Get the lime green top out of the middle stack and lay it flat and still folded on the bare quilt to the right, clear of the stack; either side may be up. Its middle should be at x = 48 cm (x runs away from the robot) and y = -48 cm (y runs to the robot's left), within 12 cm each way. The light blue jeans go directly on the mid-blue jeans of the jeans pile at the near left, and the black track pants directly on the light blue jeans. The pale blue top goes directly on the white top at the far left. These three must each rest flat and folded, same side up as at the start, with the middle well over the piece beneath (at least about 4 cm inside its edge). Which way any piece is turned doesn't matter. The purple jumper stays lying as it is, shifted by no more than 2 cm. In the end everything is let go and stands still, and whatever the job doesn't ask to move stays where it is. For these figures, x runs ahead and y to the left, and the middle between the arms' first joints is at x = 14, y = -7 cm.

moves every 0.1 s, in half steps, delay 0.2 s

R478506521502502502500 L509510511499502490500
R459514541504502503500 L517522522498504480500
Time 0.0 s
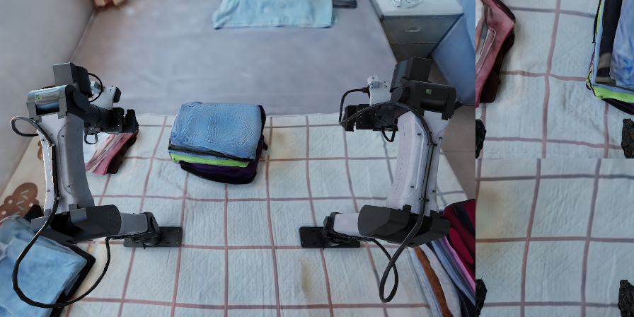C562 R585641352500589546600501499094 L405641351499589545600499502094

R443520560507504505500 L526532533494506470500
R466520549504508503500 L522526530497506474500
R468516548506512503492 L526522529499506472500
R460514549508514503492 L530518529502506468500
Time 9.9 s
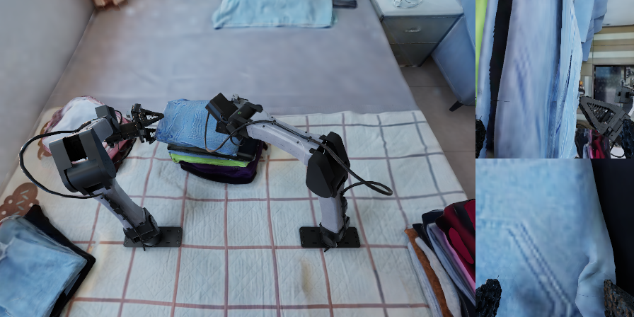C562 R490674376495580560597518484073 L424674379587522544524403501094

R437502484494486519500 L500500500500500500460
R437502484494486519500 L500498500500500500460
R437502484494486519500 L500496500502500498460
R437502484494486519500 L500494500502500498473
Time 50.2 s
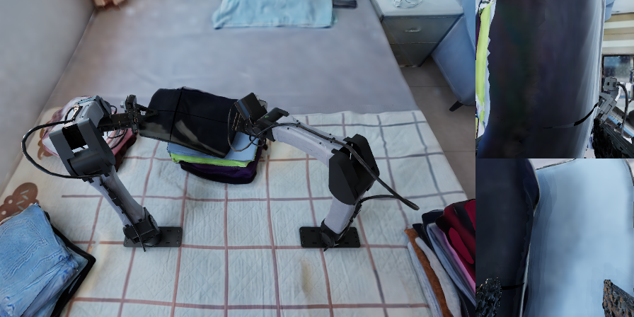C562 R502678379480578559593534487073 L418668383589527538529404499056

R534472484503490510500 L542410499499498488490
R532468486505490511500 L542404499500498488490
R534470486505488511500 L542398497500498486490
R548474484505488511500 L548386496500498486490
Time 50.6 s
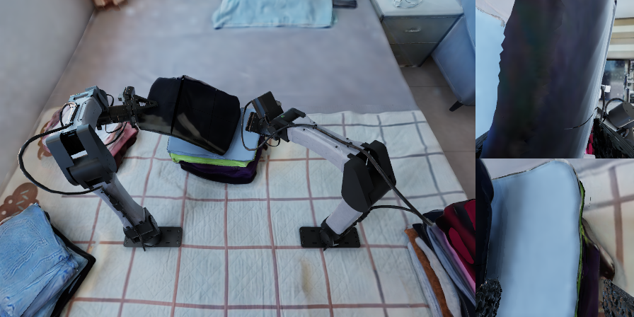C562 R514677377481579558593533486073 L422656383588525540527404501056

R535468492507490511500 L544398495500500486490
R531466492507490511500 L537392491502496486490
R531470488507488511500 L527386491502492486490
R544474484505488511500 L525374489504488485490
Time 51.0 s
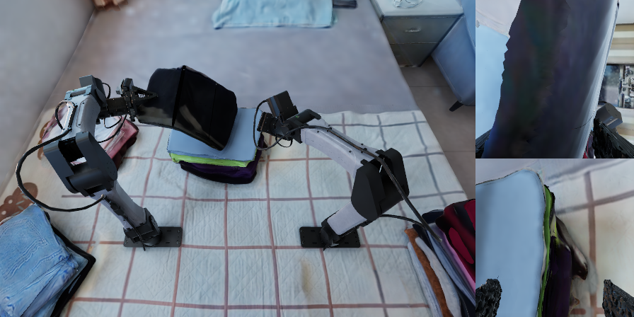C562 R523676376481579558593533486073 L425647383588524542525403504056

R535474488505488511500 L525396487505492489490
R507474491507488511500 L510404485505488489490
R483478490507486509500 L492414485501482490490
R476482489505486509500 L484416486501478492490
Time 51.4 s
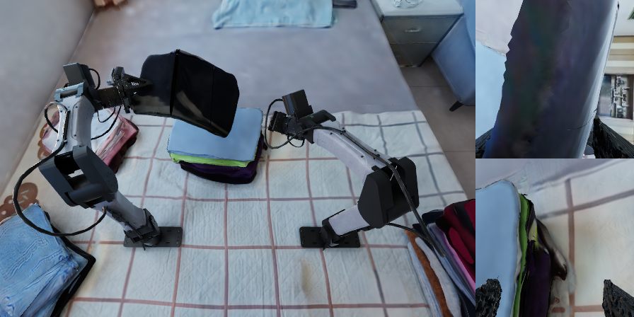C562 R533675376481579558593534485073 L426633383585521548521402504056

R477480491505488509500 L461424479503472496490
R479480491505490509500 L443434477506466497490
R479480493507490509500 L439448479504464500490
R481480494507492509500 L435458480504462501490
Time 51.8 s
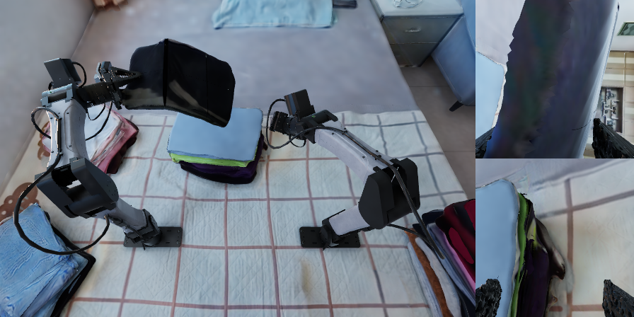C562 R533675376480579557593534487073 L421623380581518557516402507056

R484484498507494507500 L435462480502460504490
R486488504505496505500 L437468482503460506490
R493494505 L433468478505458505490
R497496506 L430470474503454506490
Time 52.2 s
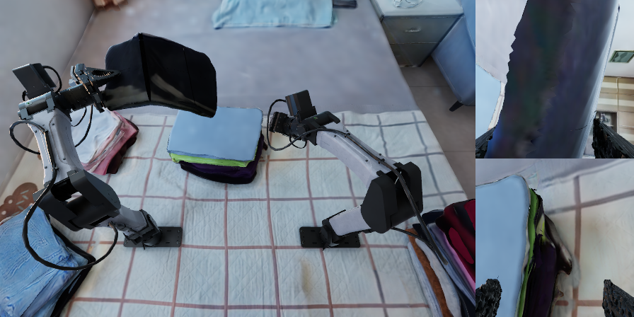C562 R531673374475578558593537490073 L410617375570516570513401510056

R499498504 L437474478503458506490
L433472476505456507490
L430472472505454507490
L437476478503456508490
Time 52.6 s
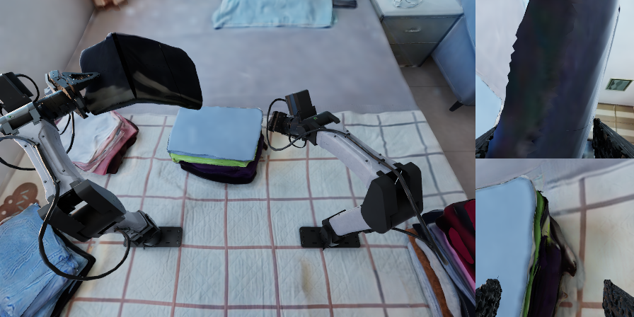C562 R530673375474577558592538491073 L399613369556517581510401513056

L432472472505454509490
L430474469505452509490
L436476472503456510490
L434476468503452510490
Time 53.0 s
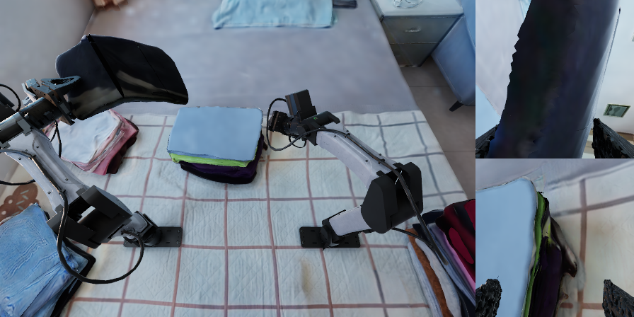C562 R530672375474577559592538491073 L390611363541517590507401515056

L431476464503450510490
L437478468503454510490
L435478460503452510490
L430480456503450508490
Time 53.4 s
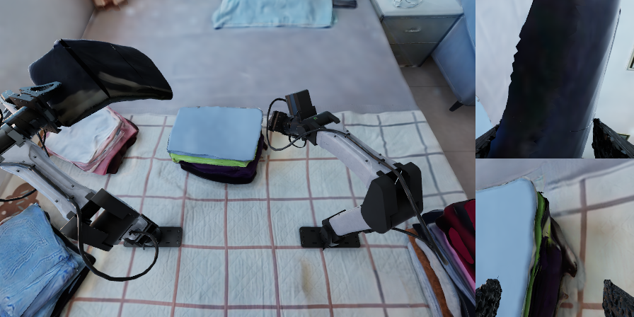C562 R530672375474577559592538491073 L379609354521518596505402517056

L437482464503454506490
L434484458501450508490
L434484452501448508490
L438486455501452508490
